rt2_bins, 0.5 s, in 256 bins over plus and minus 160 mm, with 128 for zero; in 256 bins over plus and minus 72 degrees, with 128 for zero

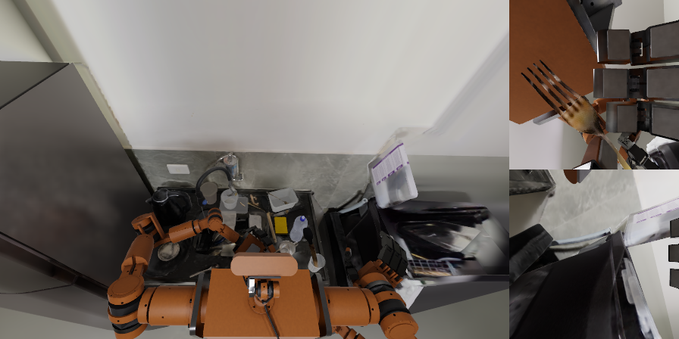R 245 -483 315, 79 -1 -61, 0 100 -3, 114, tips -129 -30 147, -227 -163 110, -205 -195 107, -176 -221 96. L 215 -74 319, -57 -37 73, -75 -12 -65, 8, tips -135 67 121, -115 87 112, -81 102 111, -58 125 100. Camera -120 35 1258, 68 -2 -74, 0 -100 3

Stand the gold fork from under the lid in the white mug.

0 128 128 128 128 128 128 0 128 128 128 128 128 128 128 128 128 128 128 128 145 106 134 153 173 157 239 128 128 128 128 128 128 128 128 128 128 128 128
